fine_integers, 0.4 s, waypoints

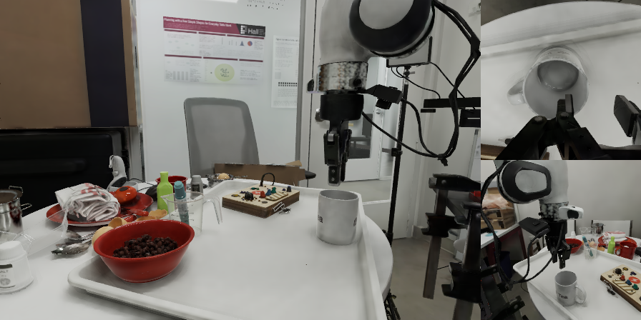R 385 -60 145, -1 0 -100, 12 99 0, 42. Camera 337 519 276, 40 -90 -17, -91 -41 0
38527,-5993,14497,-1856,-31211,3,4153

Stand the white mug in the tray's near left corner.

38205,-5953,8590,-1315,-31324,59,4120
